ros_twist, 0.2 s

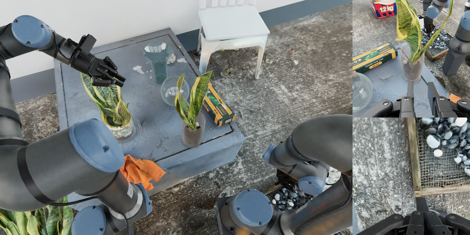R 130 -525 228, -6 24 -97, -98 -20 1, 0. L 443 143 708, -20 -78 -60, -97 24 2, 20. Camera -104 -25 1251, 55 -3 -83, -10 -99 -3

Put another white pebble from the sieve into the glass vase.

right_twist: {linear: {x: -0.020, y: -0.016, z: -0.042}, angular: {x: -0.10, y: -0.03, z: 0.04}}
right_gripper: {position: 0.015}
left_twist: {linear: {x: 0.000, y: 0.000, z: 0.000}, angular: {x: 0.00, y: 0.00, z: 0.00}}
left_gripper: {position: 0.021}
